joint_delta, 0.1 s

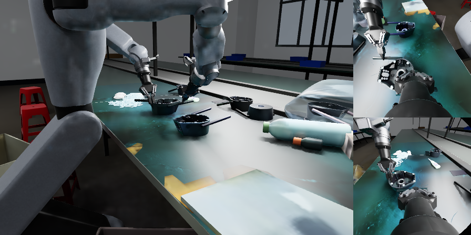R joints -151 -68 89 79 76 -7 -30, 517 125 69, 6 75 -66, 100 -7 0, 0. L joints 131 24 -67 -105 -40 1 39, 386 193 39, 2 -53 -85, -99 10 -9, 7. Camera -115 -945 343, 47 84 -28, 87 -49 0

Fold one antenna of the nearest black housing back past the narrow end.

R476488492470491516498500 L500500500500500500500493
